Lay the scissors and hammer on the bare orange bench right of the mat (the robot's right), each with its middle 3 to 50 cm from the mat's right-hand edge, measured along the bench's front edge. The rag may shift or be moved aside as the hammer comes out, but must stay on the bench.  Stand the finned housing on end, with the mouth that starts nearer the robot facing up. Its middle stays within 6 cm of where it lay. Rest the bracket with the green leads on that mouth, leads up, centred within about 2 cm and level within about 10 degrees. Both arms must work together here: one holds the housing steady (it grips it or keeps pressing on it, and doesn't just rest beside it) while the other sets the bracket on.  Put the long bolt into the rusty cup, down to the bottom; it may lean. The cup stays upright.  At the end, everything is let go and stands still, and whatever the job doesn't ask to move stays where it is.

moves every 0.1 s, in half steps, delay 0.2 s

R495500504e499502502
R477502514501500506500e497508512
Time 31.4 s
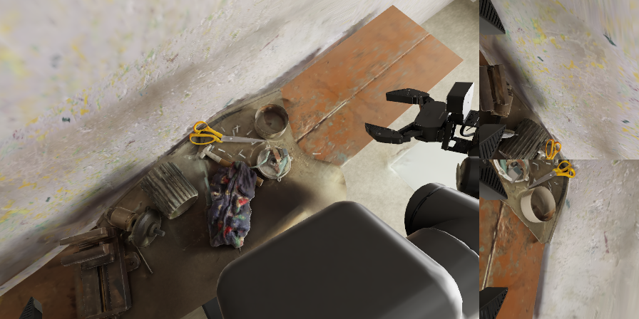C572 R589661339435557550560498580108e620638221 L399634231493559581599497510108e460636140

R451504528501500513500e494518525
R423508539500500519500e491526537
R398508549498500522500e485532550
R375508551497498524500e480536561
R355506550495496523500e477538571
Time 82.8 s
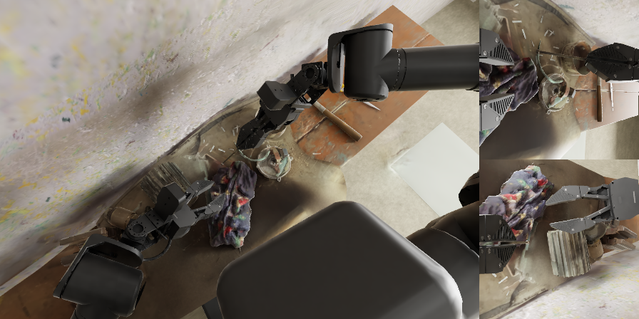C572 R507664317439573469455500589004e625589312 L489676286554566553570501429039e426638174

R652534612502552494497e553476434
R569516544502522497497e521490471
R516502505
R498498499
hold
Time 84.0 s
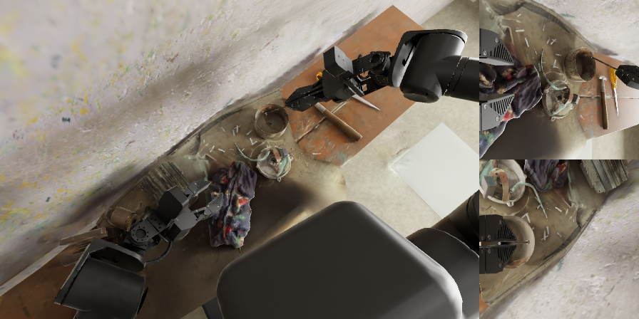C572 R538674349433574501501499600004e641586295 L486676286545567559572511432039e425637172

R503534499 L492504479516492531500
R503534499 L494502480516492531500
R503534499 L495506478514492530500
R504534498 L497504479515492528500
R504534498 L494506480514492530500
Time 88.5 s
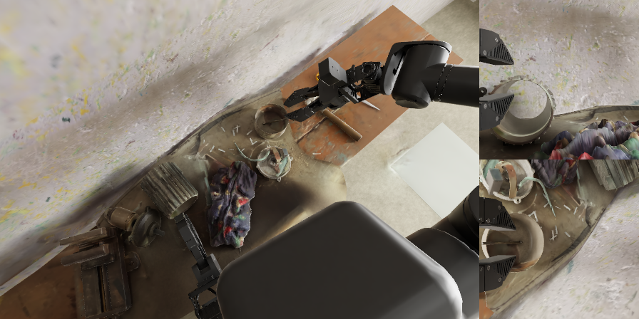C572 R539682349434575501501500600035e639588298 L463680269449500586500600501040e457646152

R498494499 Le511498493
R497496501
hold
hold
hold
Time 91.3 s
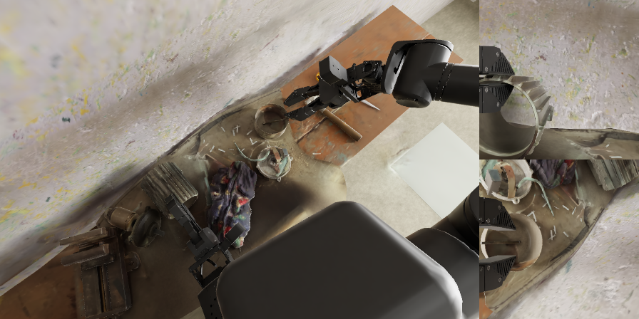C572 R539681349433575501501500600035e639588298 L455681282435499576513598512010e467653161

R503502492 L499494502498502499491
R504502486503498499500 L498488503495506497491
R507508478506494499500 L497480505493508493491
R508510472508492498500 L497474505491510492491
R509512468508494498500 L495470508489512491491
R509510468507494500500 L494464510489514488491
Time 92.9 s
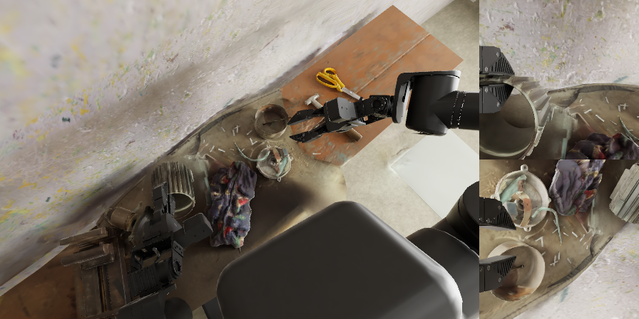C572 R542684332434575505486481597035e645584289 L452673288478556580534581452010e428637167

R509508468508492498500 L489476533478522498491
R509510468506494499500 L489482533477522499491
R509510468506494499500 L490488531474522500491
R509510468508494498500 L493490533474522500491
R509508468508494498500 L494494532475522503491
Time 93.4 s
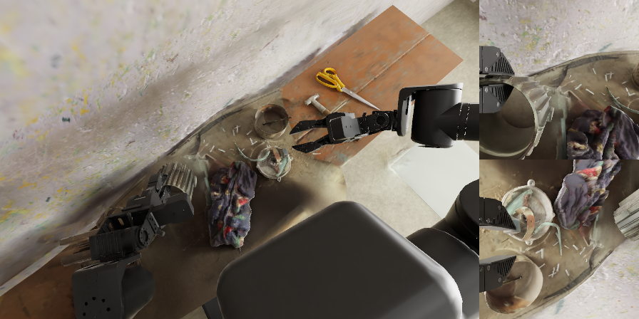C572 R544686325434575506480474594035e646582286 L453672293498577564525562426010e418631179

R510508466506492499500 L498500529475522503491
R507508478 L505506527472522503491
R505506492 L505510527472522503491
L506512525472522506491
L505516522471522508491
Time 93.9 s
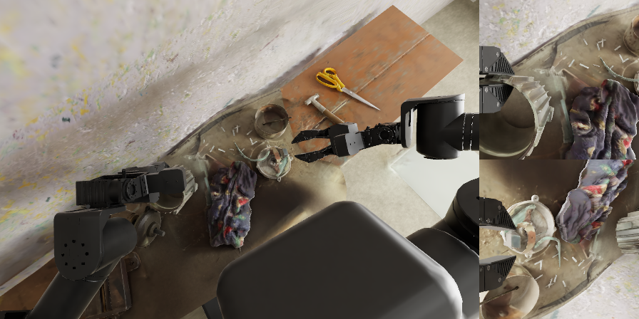C572 R545687319434575507475469592035e647581284 L454674298508591540507540409010e416631198

L509518520471522508491
L509520515471522508491
L505512510482514505491e496468552
L505512510484512507491e492460550
L502518508479516511491
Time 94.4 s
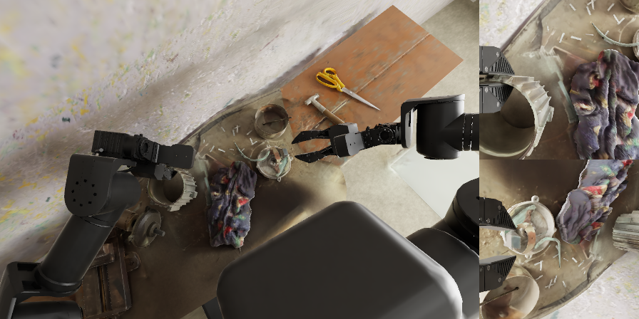C572 R545687319434575507475469592035e647581284 L457679301508599514486515402010e418629217

L507516507483516508491
L504514505490508505491
L501516503493504503491e495470523
L502514501e489466517
L492508502
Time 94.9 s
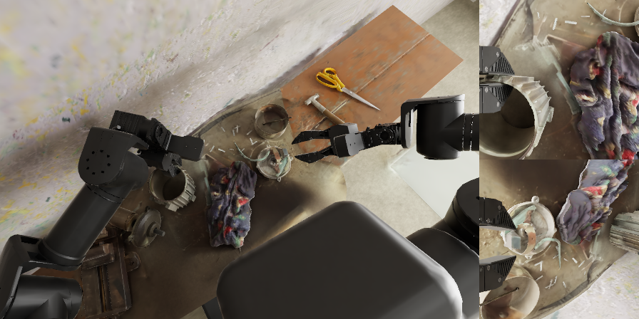C572 R545687319434575507474469592035e647581284 L458683303504600501476502403010e419624227

L496504500
hold
L500502500500500500527
L500502500500500500527
L500502500500500500523
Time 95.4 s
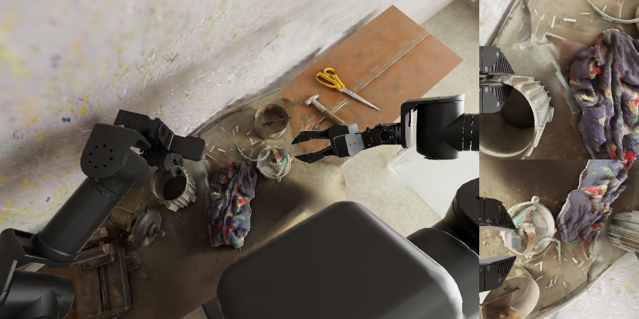C572 R545687319434575507474469592035e647581284 L458685303503600500475501403011e418620229

L500502500500500500509
hold
hold
hold
hold
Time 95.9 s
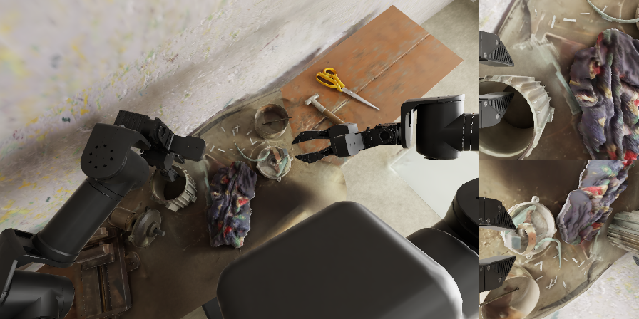C572 R545687319434575507474469592035e647581284 L458685303503600500475501403035e418620229

L500494500500500500506
L500488500500500500506
L500480500500500500515e487468509
L499476502500500500512e485462509
L493478503501502503508
L500484500500500500513
L501484498498500499511
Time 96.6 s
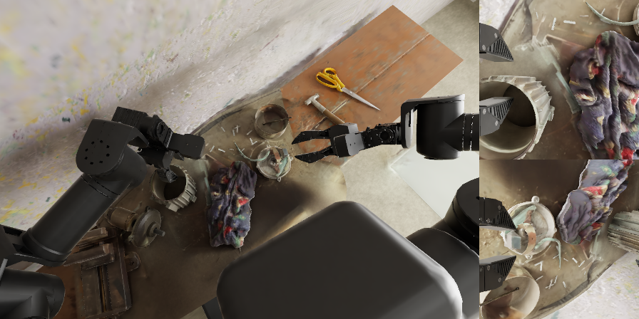C572 R545687319434575507474469592035e647581284 L458682303503600500475501403049e416616230

L501484498500500500509e491470506
L500484500e489464507
L496484500501500503511
L497488501500500500511
L500490500498500499508
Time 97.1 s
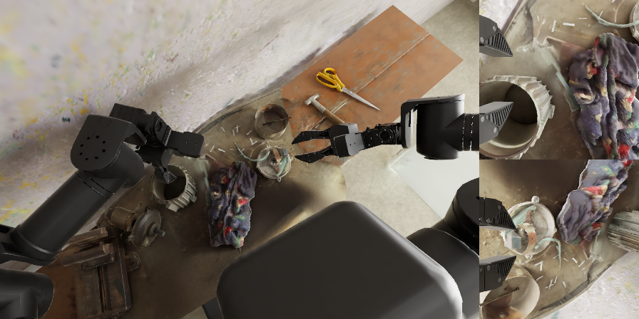C572 R545687319434575507474469592035e647581284 L458679303503600500475501403062e414611231

L500490500e494476506
L500488500e494472506
L497488501
L498492499
L501494498500500500511
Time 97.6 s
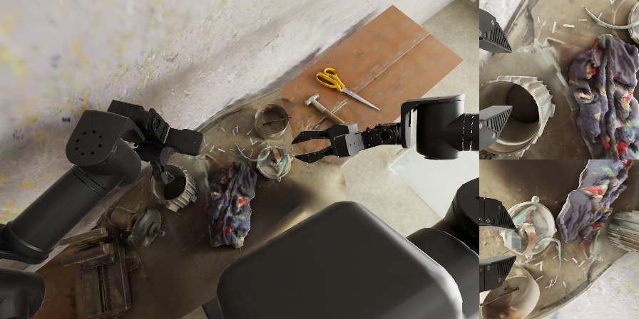C572 R545687319434575507474469592035e647581284 L458676303503600500475500403071e414607232

L501494498500500500511
L501492498500500500508e495476504
L500490500e495472504
L496490502
L498494499
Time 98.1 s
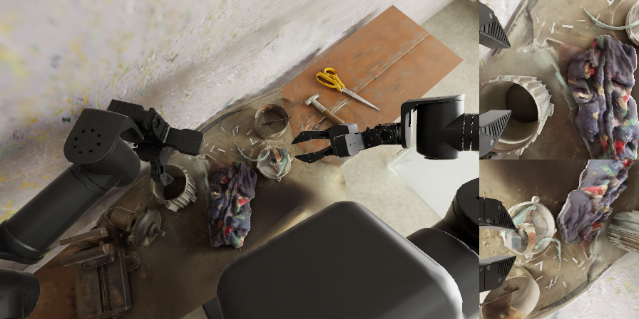C572 R545687319434575507474469592035e647581284 L458675303504600500475501403081e413605232

L501494498
L501492498
L501490498e496480502
L500492500e496476502
L497494501
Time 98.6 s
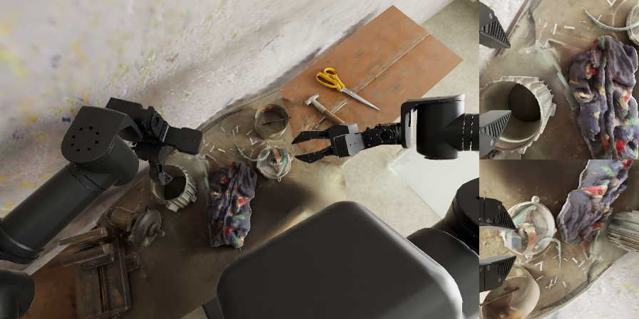C572 R545687319434575507475469592035e647581284 L458674303503600500475501403081e413603232

hold
hold
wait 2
R496506500 L497498493502492497500
R493510500 L494498487504484493500
R487518499 L494498480505474489500
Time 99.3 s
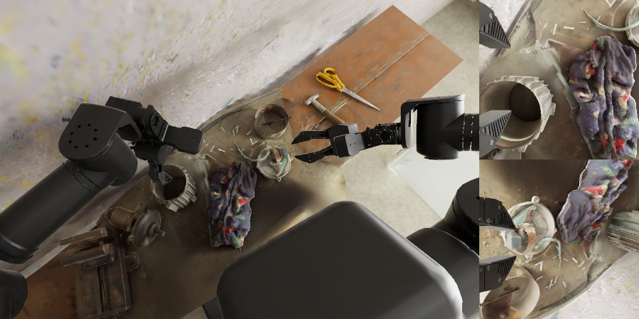C572 R545687319434575507475469592035e647581285 L458673303503600500476501403081e412600232

R484522499 L495498473506468487500
R489514498 L497498482503480492500
R489514498500502500500 L500496481503482492500
R487518499 L497496479506472487500
R489514495 L495498482504480490500
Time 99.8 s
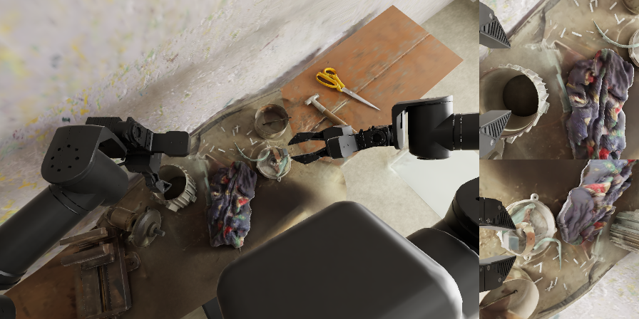C572 R543691319434575508475469592035e645584288 L456673298511599505497506400081e408602223

R489512498 L497498482504480490500
R488516500 L497496479506472490500
R489512498 L495498482504480493500
R489512498 L498496480504482490500
R488512500 L495496478506472487500
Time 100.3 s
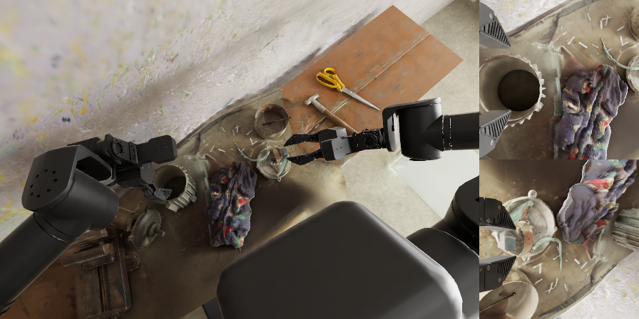C572 R540694319434575508476469592035e643586291 L454672294517598513520509402081e405604213

R489510498 L493498484503480492500
R491510499 L497498482503480492500
R488514500 L495496478505472489500
R489510498 L495498482504480493500
R494504498 L495496485504482493500
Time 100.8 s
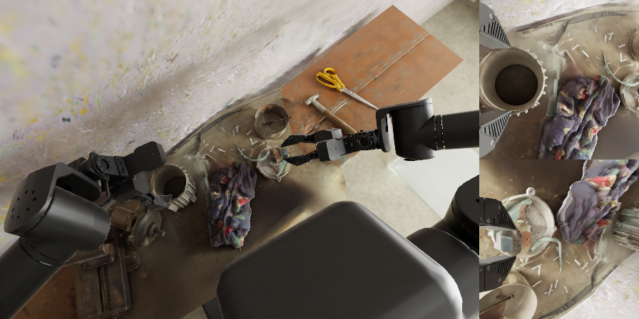C572 R538697320434575508476469592035e642588294 L453671289522595520540510409081e404606204

L495498478505476489500
L492498483504482493500
R498500499500500500465 L492498483504482493500
R498500499500500500465 L492498479505476489500
R498500499500500500473 L491500485503482492500
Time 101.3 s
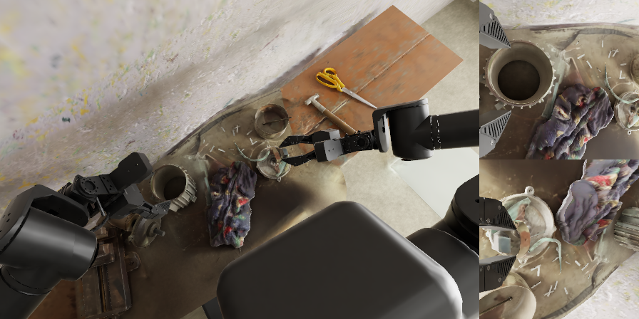C572 R537698320435575508476469592032e641589295 L452671284524593528557510418081e404607193

R498500499500500500473 L491498485503484495500
R498500499500500500473 L492498479505478492500
L489500484503484495500
L489500484503484495500
L491500480504478490500
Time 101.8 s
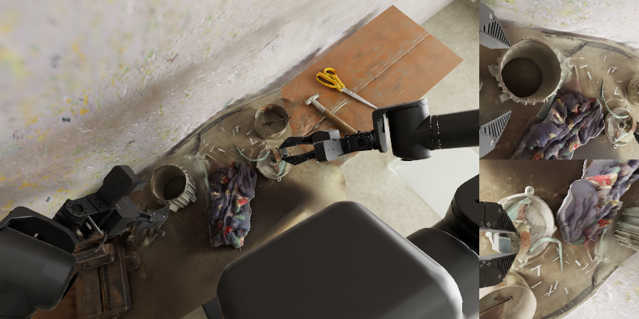C572 R537698320435575508476469592028e641589295 L449671280525590536571508430081e404605183

L489502484502484494500
L491504485503482495500
L491506480506476490500
L490506482502484494500
R500494500 L492516486500488496500
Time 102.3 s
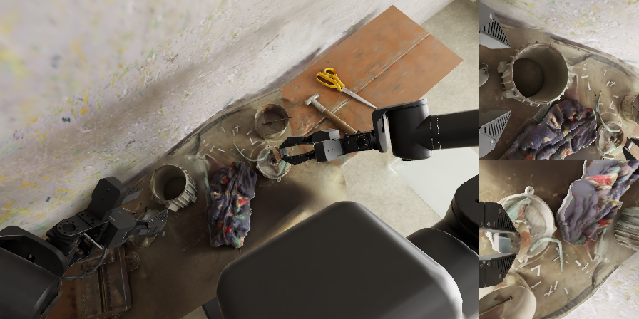C572 R537698320435575508476469592028e641589295 L448671276525586544582505444081e405598174

R500488500 L495522492504484493500
R500478500 L498532489500484493500
R498470503 L502534494499490494500
R497476505 L503520502
R498476506 L503520502
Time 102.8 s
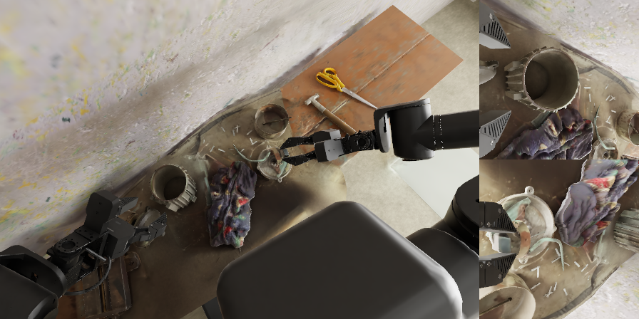C572 R538696319435576508475470592028e642588294 L446675274523584549589502455081e406591168

R498470506 L501524506501496498500
R496464507 L503528507
R497464505 L505528508498496499500
R497466505 L506524509
R497466505 L506522509
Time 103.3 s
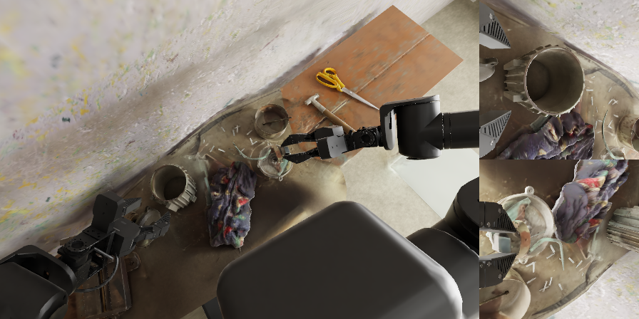C572 R537690319435576508475470592028e644586291 L447681275522584550591501458081e406595169

R494464506 L505522510
R492464505 L505520510
R492464505 L503512507501500498487
R492464502 L501506503501500498487
R491464504 L500502500500500500480
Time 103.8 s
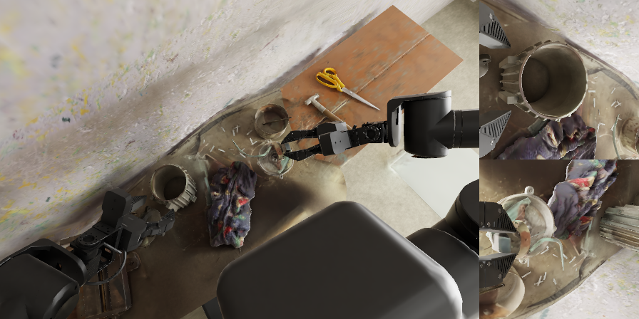C572 R537683319435576508475470592028e646583287 L448686277522584550591500459080e406601172

R491464504 L498502499500500500486
R491464504 L500500500500500500481
R492466502 L500500500500500500487
R492464502 L500500500500500500488
R492466505 L500500500500500500488
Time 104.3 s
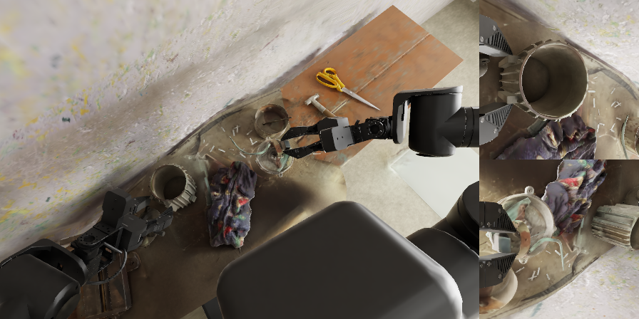C572 R535676318435576508475470592028e647581285 L448686277523584550591500459062e406601172

R494476506
R495478504
R494476501
R493474503
R493476503
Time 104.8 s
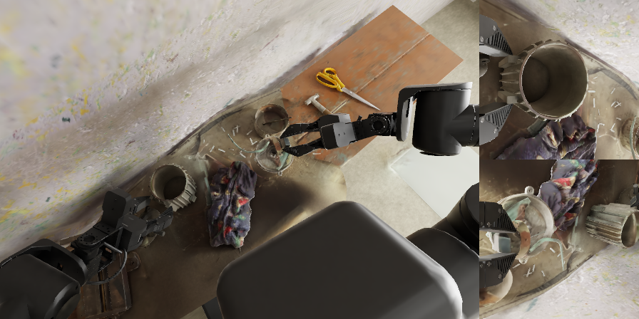C572 R534671318435576508476470592028e648580283 L448686277523584550591500459062e406601172

R495478504
R495478504
R495482504
R496482502
R496484502
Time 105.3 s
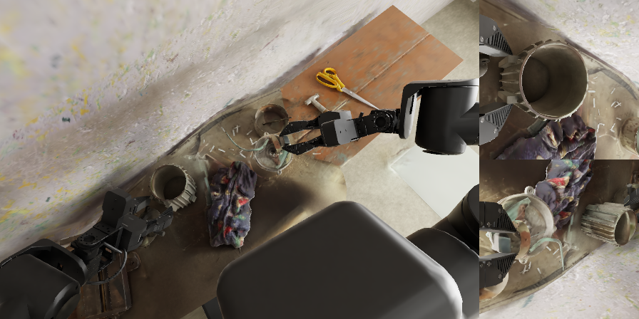C572 R533667318435576508476470592028e648579282 L448686277523584550591500459062e406601172

R497484505
R498484503
R498486503
R496486502
R498488503
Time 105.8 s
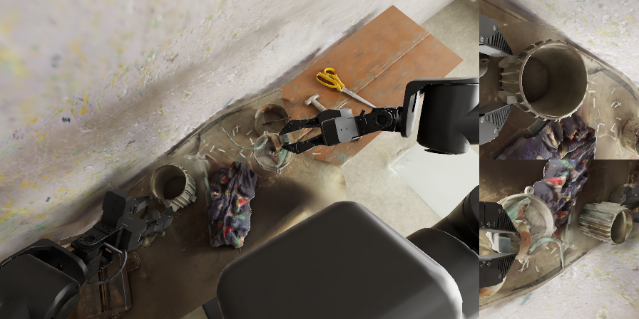C572 R532664317435576508475470592028e648579281 L448686277523584550591500459062e406601172

R498488503
R498490503
R498490503
R498488503
R498488503
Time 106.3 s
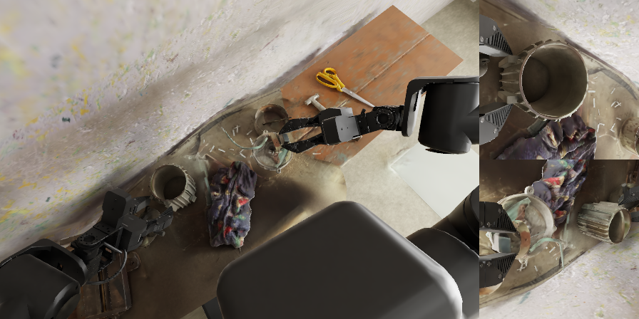C572 R532663317435576508475470592028e649579281 L448686277523584550591500459062e406601172

R496488502
R498490503
R498488503
R498488503
R498488503
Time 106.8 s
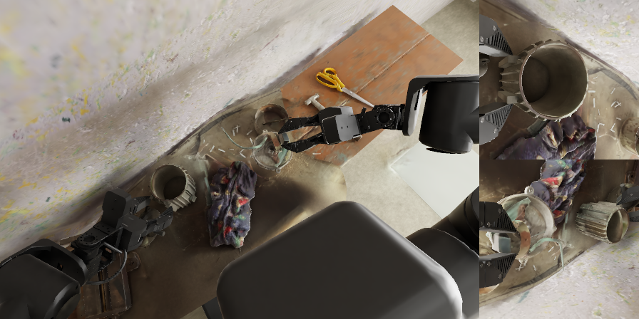C572 R532661317435576508475470592028e649579280 L448686277523584550591500459062e406601172

R498492503
R500494504
R499494502
R499494502
R498494503
R498496503
hold
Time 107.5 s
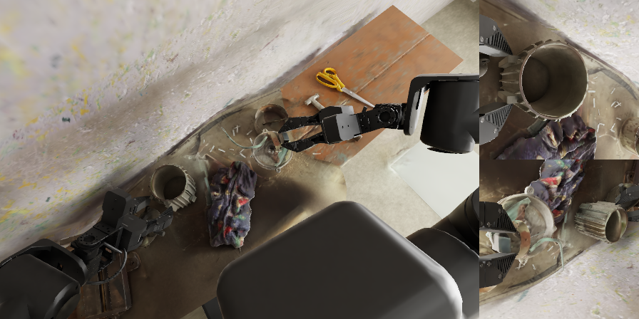C572 R531660317435576508476469592028e649579280 L448686277523584550591500459062e406601172

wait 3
R496500502e498502503
R481500504498498503490e493510519
R459500509497498505490e482520543
R436500512496498507490e469528563
R416498509497494508490e456534581
R401496506497492508490e440536592
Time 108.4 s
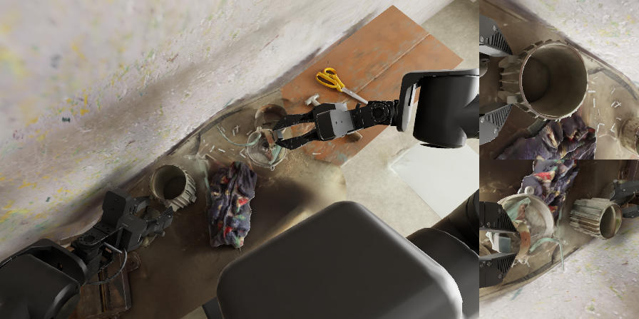C572 R526660319433574507476470592028e646581286 L448686277523584550591500459062e406601172

R388494501496492507490e424536598
R379494490497490505490e407532602
R372490478499486502490e390522599
R373488469500484500490e379512591
R375486459501484498490e372504580
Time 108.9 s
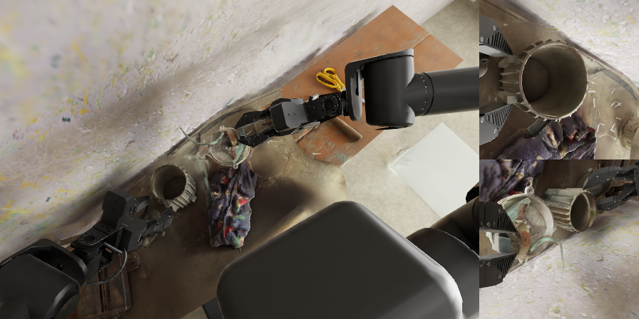C572 R499659319429570500472472592028e628589308 L448686277523584550591500459062e406601172

R384490451503486495490e369496566
R394488443506486494490e371490551
R409488442508486495490e381486536
R424490445508486495490e395482524
R440494453506488494490e412482513
